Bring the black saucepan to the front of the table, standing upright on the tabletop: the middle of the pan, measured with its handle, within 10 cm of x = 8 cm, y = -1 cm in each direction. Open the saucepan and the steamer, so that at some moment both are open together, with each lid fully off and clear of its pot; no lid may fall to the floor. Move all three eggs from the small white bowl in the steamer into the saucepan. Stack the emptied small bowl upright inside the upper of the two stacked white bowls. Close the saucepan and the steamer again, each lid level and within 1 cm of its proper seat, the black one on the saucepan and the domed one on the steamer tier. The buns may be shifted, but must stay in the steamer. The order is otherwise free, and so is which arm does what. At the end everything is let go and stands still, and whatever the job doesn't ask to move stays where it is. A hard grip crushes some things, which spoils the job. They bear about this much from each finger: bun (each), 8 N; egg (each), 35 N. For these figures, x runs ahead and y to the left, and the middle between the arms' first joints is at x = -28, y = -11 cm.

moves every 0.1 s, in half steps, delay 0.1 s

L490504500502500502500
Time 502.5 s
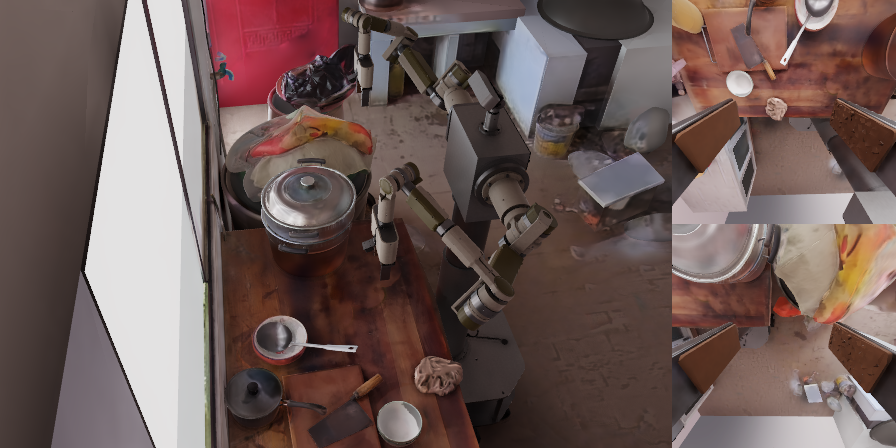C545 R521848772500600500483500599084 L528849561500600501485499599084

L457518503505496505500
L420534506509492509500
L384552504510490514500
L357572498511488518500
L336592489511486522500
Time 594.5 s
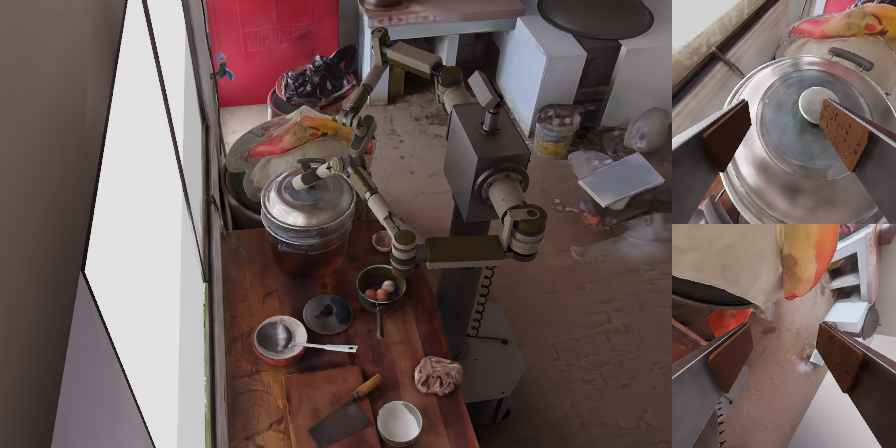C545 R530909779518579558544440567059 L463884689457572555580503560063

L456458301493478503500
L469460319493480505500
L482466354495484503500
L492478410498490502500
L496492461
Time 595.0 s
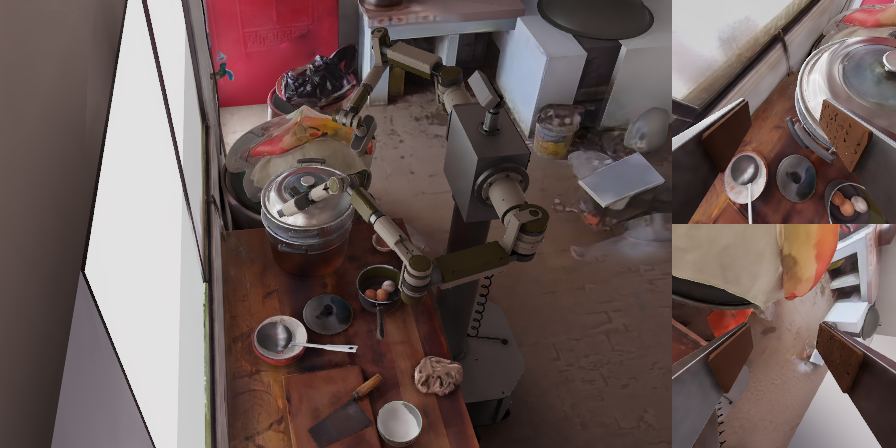C545 R530909779518579558544440567059 L454875646447573543569508572063

L499498492
hold
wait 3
L503522494500500498500
L510580477497498493500
L525652457492496485500
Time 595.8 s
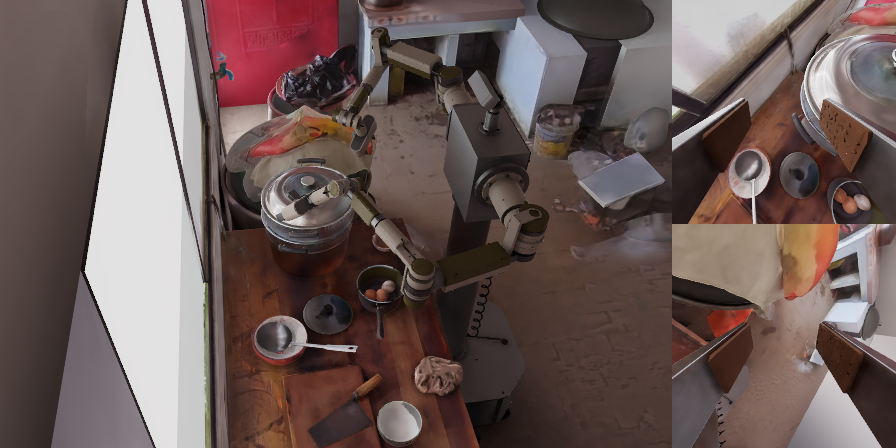C545 R530909779518579558544440567059 L454878642447574542568508573063

L547710445489494478500
L575746437488494476500
L603758435486496474500
L623746438486498472500
L630712447488498476500
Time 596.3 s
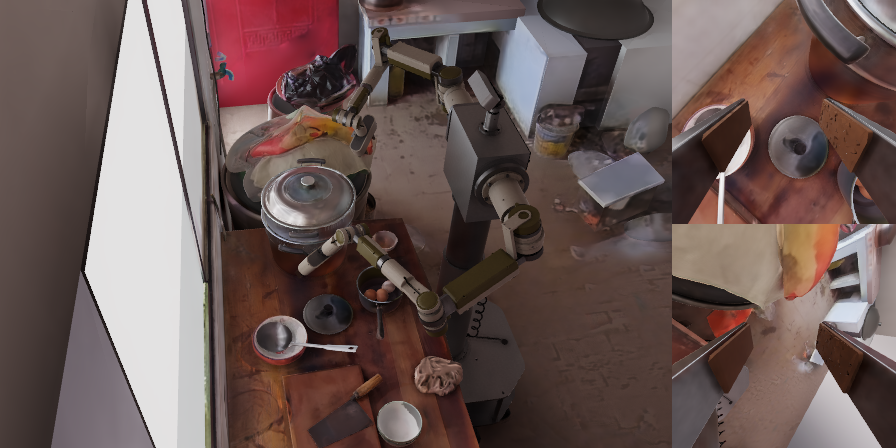C545 R530909779518579558544440567059 L472935627461587531566503575063

L613660461489500480500
L574596477494500487500
L530536490
L507508497
hold
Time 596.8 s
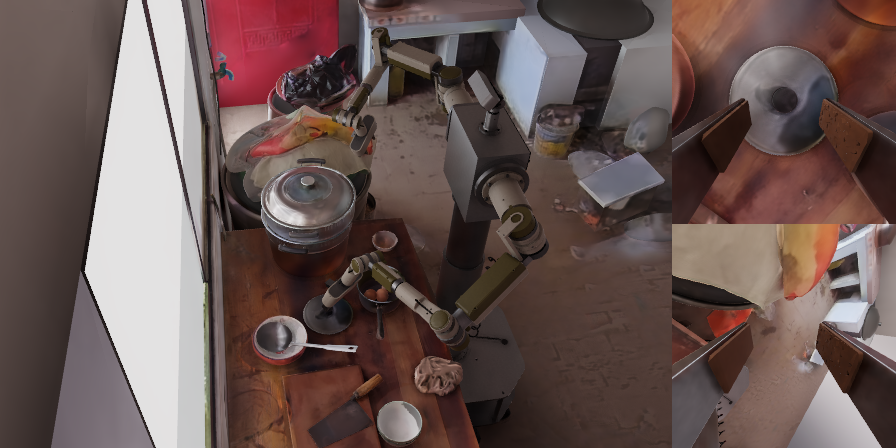C545 R530909779518579558544440567059 L492964620472593525566500575063

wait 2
L496512501500500500493
L493524505500500500493
L495528507
L497526508
L495522505
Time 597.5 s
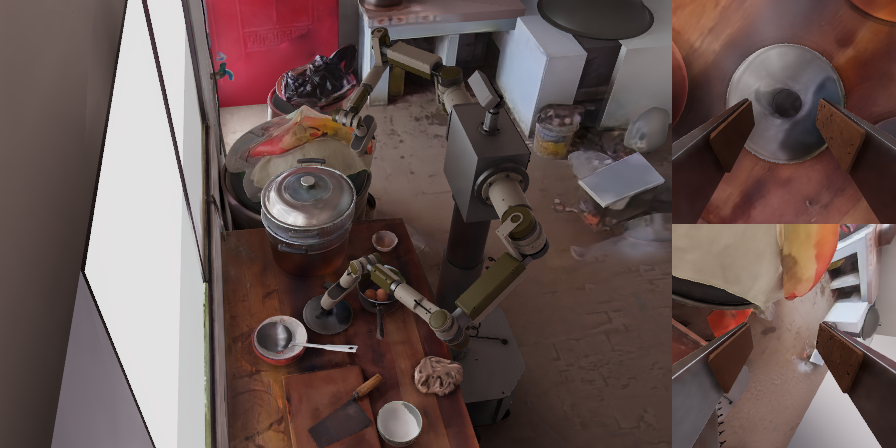C545 R530909779518579558544440567059 L490968621472593525566500576057

L495522505
L495522507
L495520507
L495518505
L497518506
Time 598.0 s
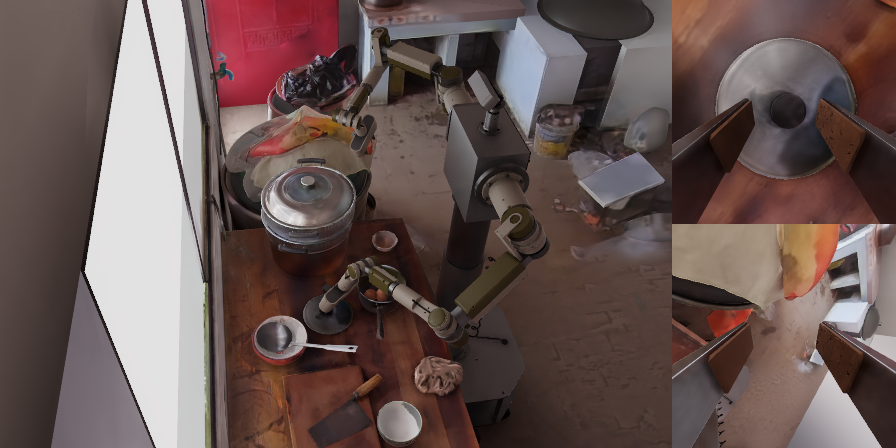C545 R530909779518579558544440567059 L489974622472593525566500576057

L497516506
L497514504
L498506502
L500502502500500500460
L500500502500500500460
